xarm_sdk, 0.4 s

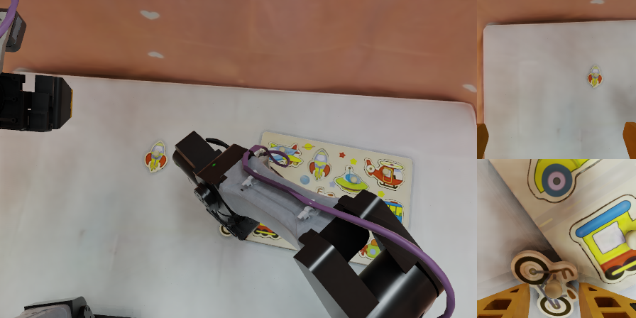R 223 -6 23, 5 -6 -100, -63 -77 1, 31. L 280 274 319, 47 0 -88, -2 -100 -1, 93. Camera 24 -26 813, 37 3 -93, 8 -100 0
right.set_servo_cartesian([222.9, -6.4, 23.2, 179.2, -4.2, -39.2])
right.set_gripper_position(282)
left.set_servo_cartesian([279.7, 273.9, 319.1, -179.3, -28.3, -1.2])
left.set_gripper_position(850)

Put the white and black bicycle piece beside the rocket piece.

right.set_servo_cartesian([224.1, -5.2, 25.3, 179.3, -4.2, -39.6])
right.set_gripper_position(292)
left.set_servo_cartesian([279.6, 273.8, 319.2, -179.3, -28.4, -1.2])
